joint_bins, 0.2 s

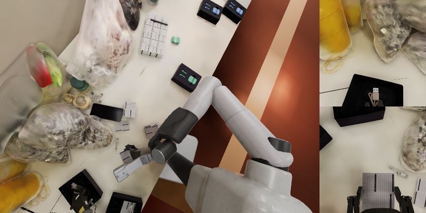R joints 44 45 -67 -120 93 54 -44, 370 -24 114, 37 37 -85, 69 -72 -2, 63. L joints -30 42 45 -91 -65 45 19, 549 207 59, 61 -19 -77, -31 -95 0, 18. Camera 409 -186 782, -15 -18 -97, -93 -31 20

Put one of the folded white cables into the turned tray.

134 130 121 128 131 123 128 224 128 127 131 133 131 124 125 0
